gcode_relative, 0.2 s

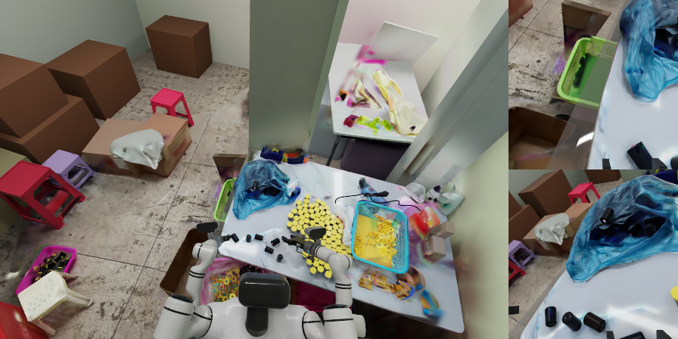R 409 -152 161, 56 53 -64, 36 -85 -38, 50. L 418 177 102, 56 -12 -82, 9 -97 21, 50. Camera -114 29 1328, 63 1 -78, 5 -100 3

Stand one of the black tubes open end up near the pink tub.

T1 G91 G1 X-1.3 Y16.4 Z3.2 A3.4 B3.6 C2.1 S49.8
T2 G91 G1 X1.3 Y-14.7 Z-0.2 A-0.9 B3.8 C3.9 S50.0
